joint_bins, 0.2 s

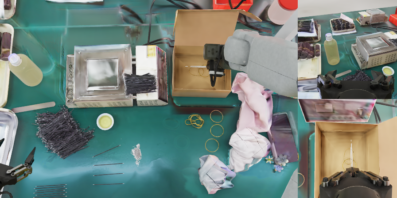R joints 48 63 -131 83 68 -9 -23, 556 -226 71, 18 13 -98, 98 -5 18, 3. L joints 116 -68 -72 -137 -24 33 32, 300 322 215, 78 -24 -57, -29 -96 -1, 89. Camera 171 -24 1212, 24 -1 -97, -3 -100 0

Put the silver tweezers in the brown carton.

119 131 130 119 128 130 128 0 128 128 128 128 128 128 128 255
